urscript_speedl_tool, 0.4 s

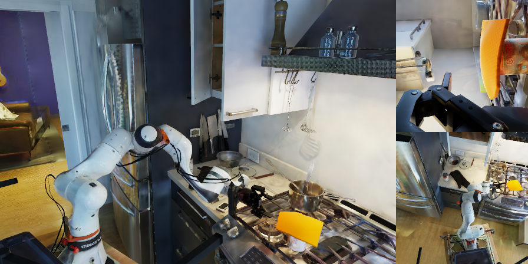R 321 667 1030, 69 -1 -72, 6 100 5, 88. Camera 842, 0 30 95, 100 0 0

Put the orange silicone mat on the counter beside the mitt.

speedl(in_tool([0.000, 0.001, 0.074, 0.00, -0.01, 0.00]), a=5)
rq_move(0)
